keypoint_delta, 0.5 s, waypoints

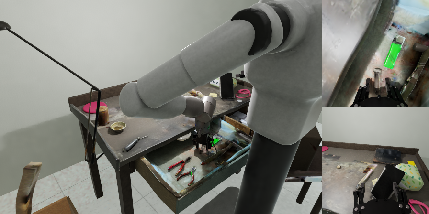R 422 373 1055, -74 28 61, 64 1 77, 70. L 190 618 755, 14 94 31, 92 0 -40, 37. Camera 542, 0 48 88, 100 0 0

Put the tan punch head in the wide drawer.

L501471498505501497493501502
